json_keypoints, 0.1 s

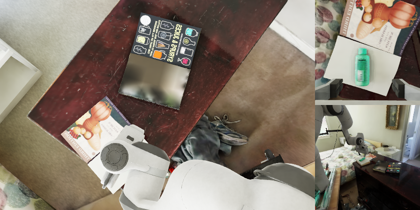R 419 363 107, 1 0 -100, 60 -80 1, 78. Camera 375 269 1340, 12 -5 -99, -41 -91 0
{"arm": {"points": [417.8, 363.2, 227.0, 389.3, 402.2, 106.8, 447.8, 323.6, 107.3]}}

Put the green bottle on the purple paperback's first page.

{"arm": {"points": [422.5, 311.1, 262.9, 392.9, 350.1, 142.8, 451.7, 271.6, 143.0]}}
